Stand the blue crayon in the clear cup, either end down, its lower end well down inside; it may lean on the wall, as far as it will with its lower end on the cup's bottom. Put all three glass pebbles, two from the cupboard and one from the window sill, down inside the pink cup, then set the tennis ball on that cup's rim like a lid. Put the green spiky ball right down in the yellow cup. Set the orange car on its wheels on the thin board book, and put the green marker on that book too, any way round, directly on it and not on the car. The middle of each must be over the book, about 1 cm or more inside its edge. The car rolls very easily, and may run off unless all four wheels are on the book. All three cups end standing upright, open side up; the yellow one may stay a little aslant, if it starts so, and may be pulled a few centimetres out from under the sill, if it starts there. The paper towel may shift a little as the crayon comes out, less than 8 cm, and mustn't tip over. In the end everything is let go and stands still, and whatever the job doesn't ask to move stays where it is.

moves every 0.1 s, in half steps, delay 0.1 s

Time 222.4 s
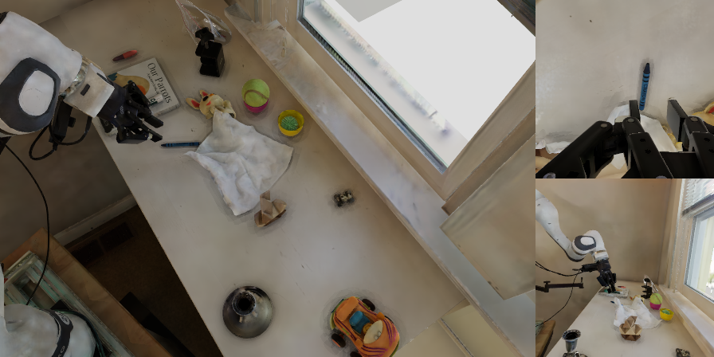C563 R437684369550587502495500600032e349577277

hold
R504514501
R507526500
R513548502
R519564504500498500500
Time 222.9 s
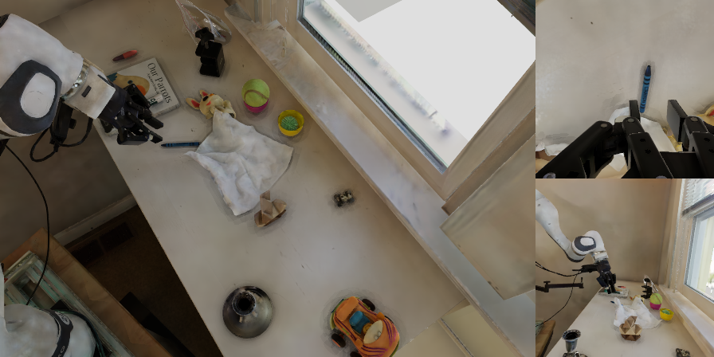C563 R437685369549587502495500600032e350577277

R519562504
R519554504
R513534506
R507518507
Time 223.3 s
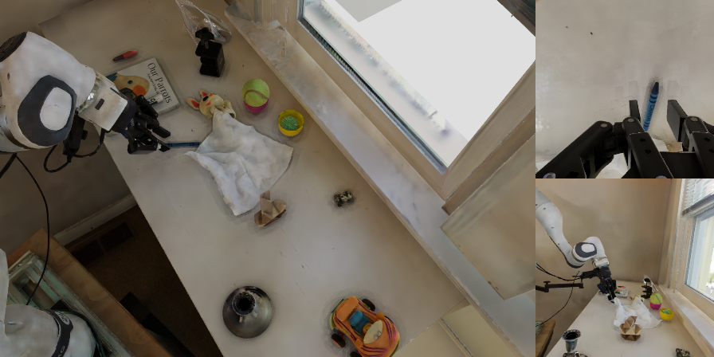C563 R439693369549587503492501600032e352577283

R504508508
R501504508
R503502507
R504502508
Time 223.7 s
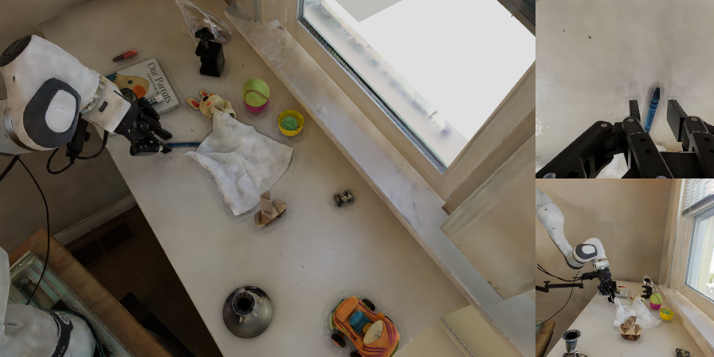C563 R439695369549587503492501600032e354576284

R505504506
R504506505
R501506506
R501506506
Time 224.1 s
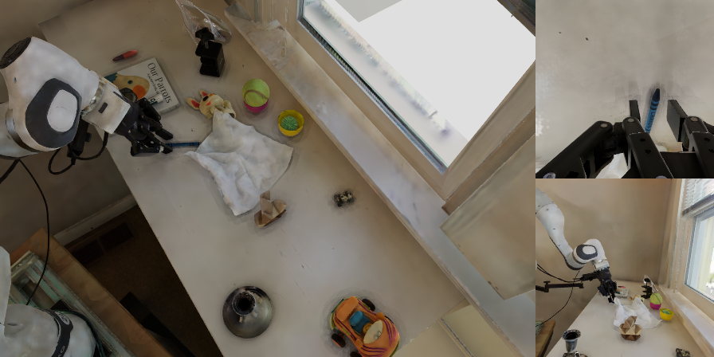C563 R440696369550587503493501600032e354576285

R501504506
R501504506
R501502506500502500468
R499500504500502500468
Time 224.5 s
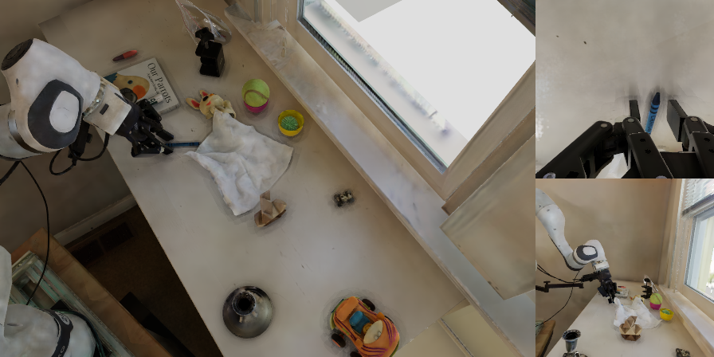C563 R440697369550587503494501600029e354576286

R501498506500502500471
R499498504500500500481
R499498504500500500491
R500496503500500500493
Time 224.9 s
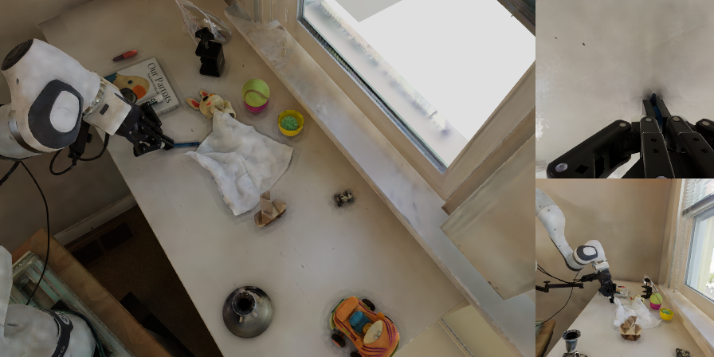C563 R439697369550587503494501600007e355576286

R500496503500502500493
R502498501500502500493
hold
hold
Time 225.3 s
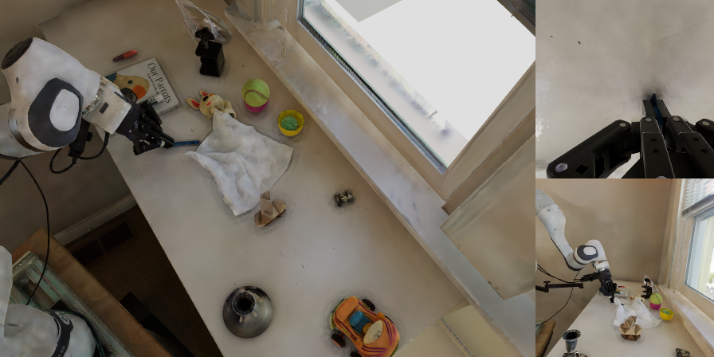C563 R440697370550587503494500600007e355576286

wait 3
R486498500
R474496501
R462492502
R453490504
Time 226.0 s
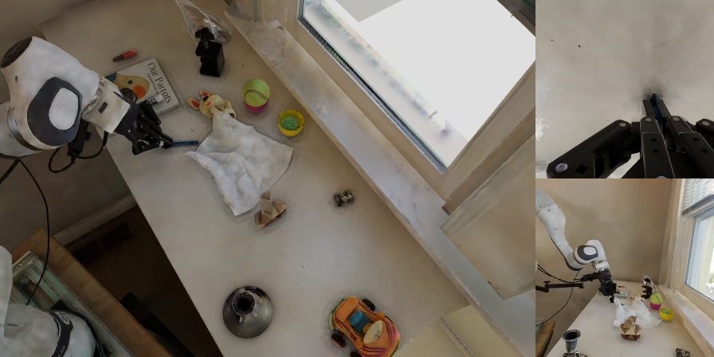C563 R438697370550587502494501600007e354576285

R452470502
R454448499
R471400492
R485360487
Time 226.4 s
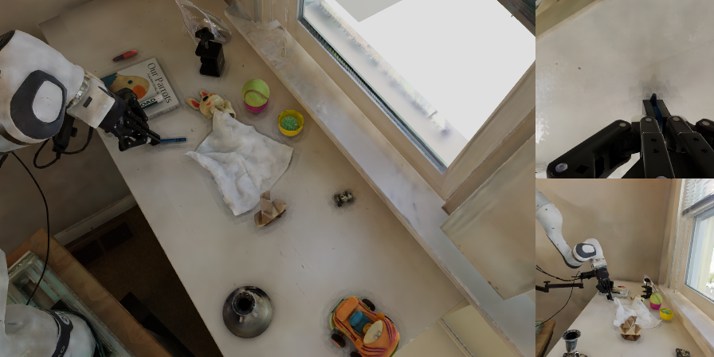C563 R432694371549587501495501600007e352577281

R514352449508502506493
R534362414514506512493
R551400377519508521493
R557434354523510523493
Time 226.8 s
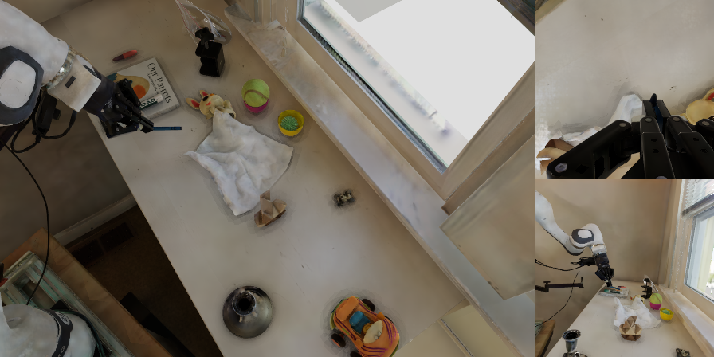C563 R435674365547588501501498600007e346578267

R557460344525512527493
R552470343528514530493
R548474350528516532493
R546474356532516535493
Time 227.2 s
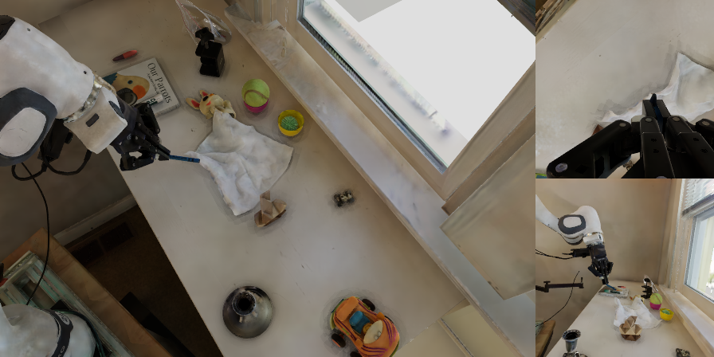C563 R448665342536593506513489599007e343581255

R543474364531518536493
R546472366531520539493
R550472371530520541493
R552468378530520541493
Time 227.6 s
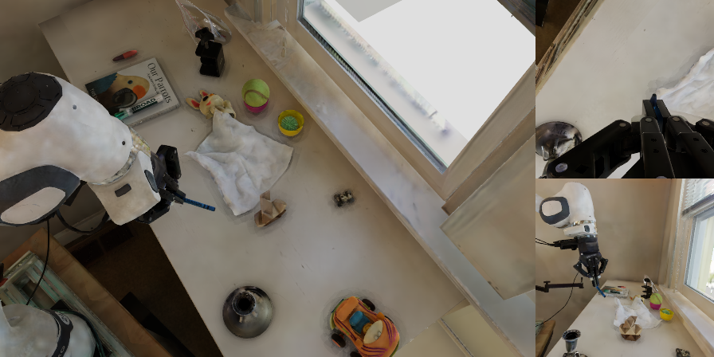C563 R457661319520597513530481593007e342583250

R558466384529520542493
R563468388528522544493
R570468388525522545493
R576470387524520546493
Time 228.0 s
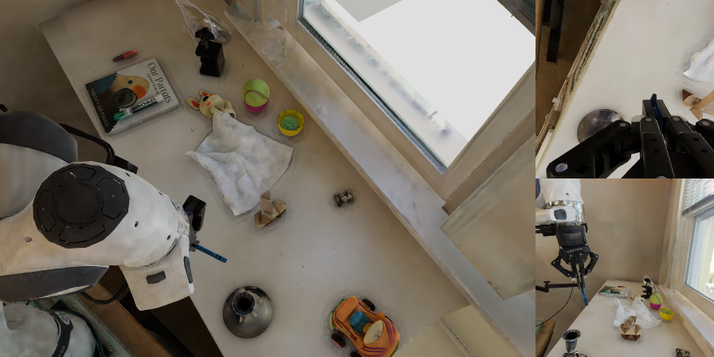C563 R465656297504598521549479585007e347579252

R579470385522520545493
R584470385522518545493
R588468383520518544493
R592468381517516542493
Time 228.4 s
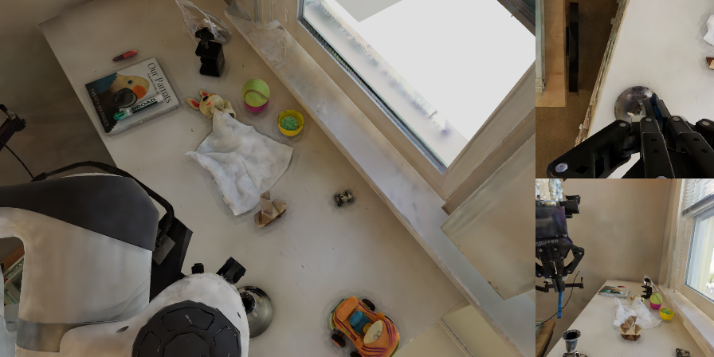C563 R474651276487595529565486575007e364572255

R597466377517514539493
R601468375514512535493
R602484377514510529493
R602500381511506525493
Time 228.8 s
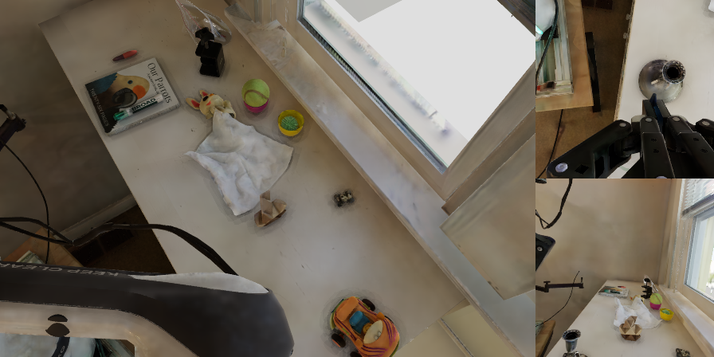C563 R485646252471588537576498565007e392570259

R581526420510502514493
R560546457510496507493
R539536491509494501493
R523516509510494497493
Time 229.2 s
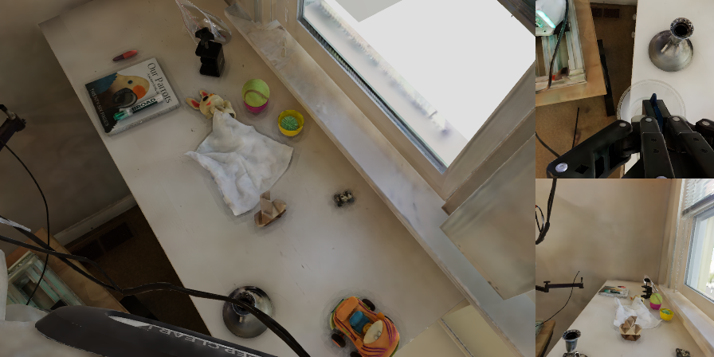C563 R493651240465586538578504563007e410573261

R517496514509494494493
R512486514510496493493
R511486515511496491493
R510488514510496493493
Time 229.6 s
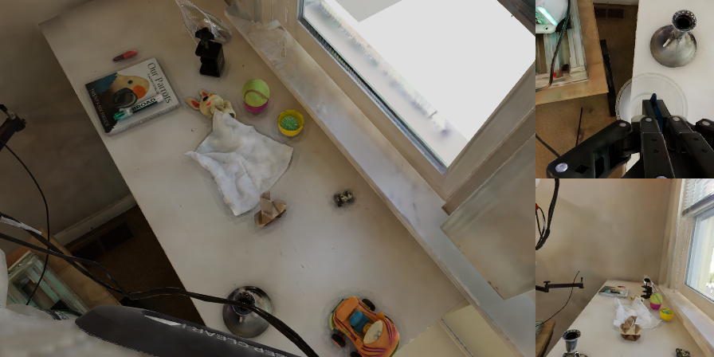C563 R495653240464585537577505563007e414574262

R506492512509496494493
R503496510505496496493
R503500507
R501502506
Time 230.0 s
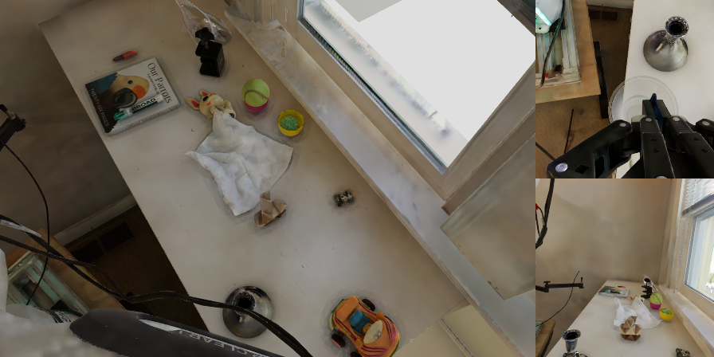C563 R495651241465585540576500565007e414574262

hold
hold
hold
hold
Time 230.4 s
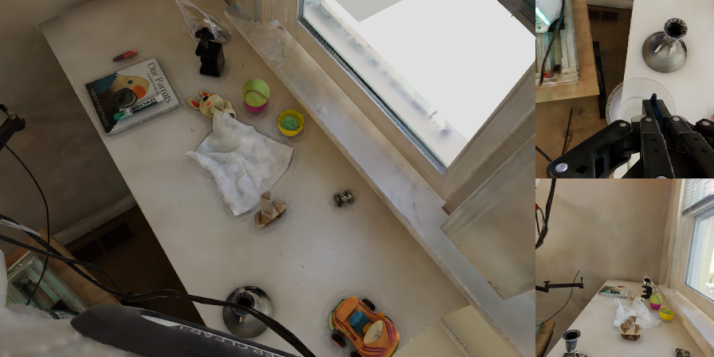C563 R496651242465585540576500565007e414574262

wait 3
R489512509
R480522518
R470542528
R466556534
R470576528
R477588518
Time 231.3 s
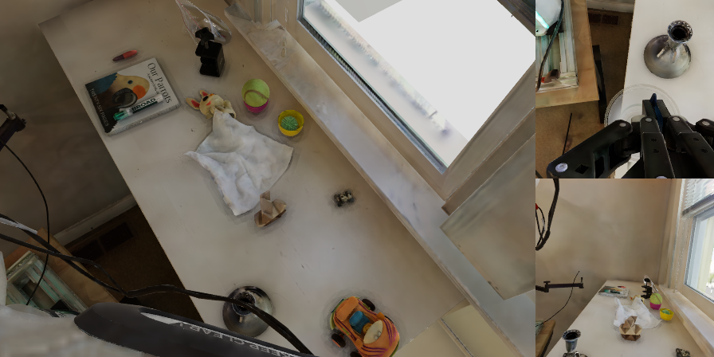C563 R493657245464584541576500565007e412574262

R483596510
R487598505
R492582504
R498566503
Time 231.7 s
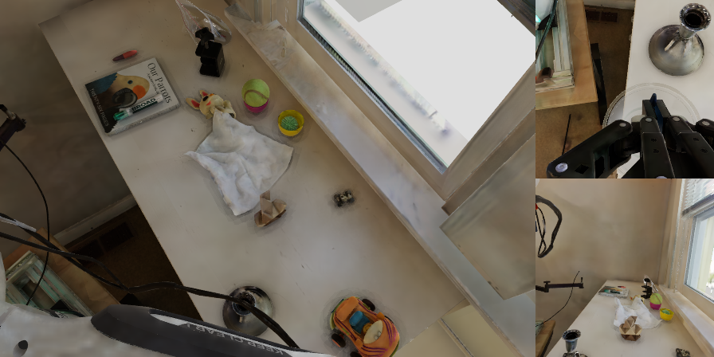C563 R490671247464584541576501564007e412574262

R503542502
R505522503
R508510503501500496514
R508504503501500496508
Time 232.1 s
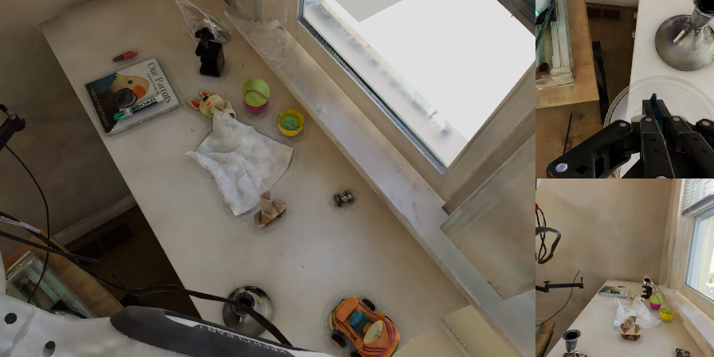C563 R489677246464584540576502565007e413574263

R508504503501500496508
R506504502
R506484502
R503464502
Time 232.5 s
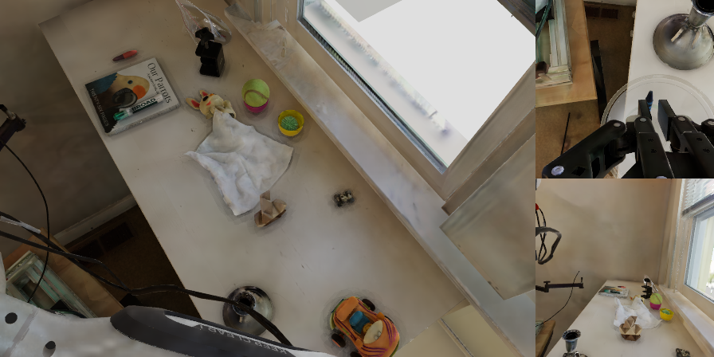C563 R490677247465584540576501565015e413574263

R518424513496500495500
R535386523495500494500
R566376545485498487540
R592382560477496481540
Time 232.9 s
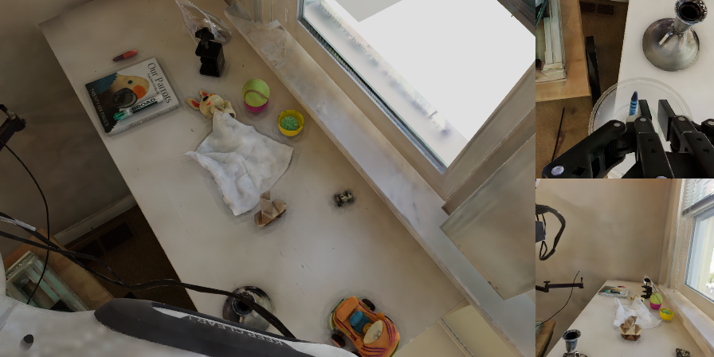C563 R495669249468586540575497566016e411573263

R609404575467494477540
R619426575461492475540
R625444572456492472540
R629454567456494472540
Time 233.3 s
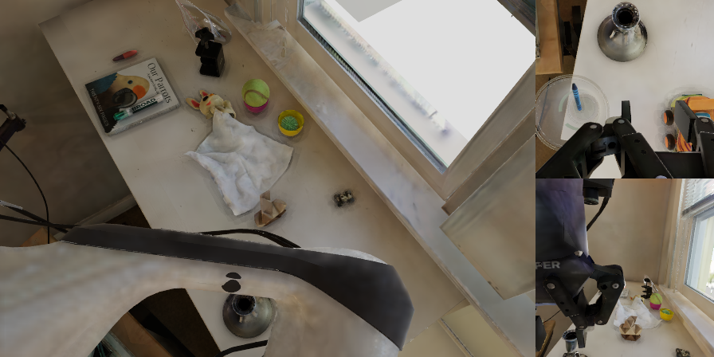C563 R511655261480594528571494570050e409573266

R621504557456494472533
R616550548458494473524
R581604524466498483514
R547638506474500489505
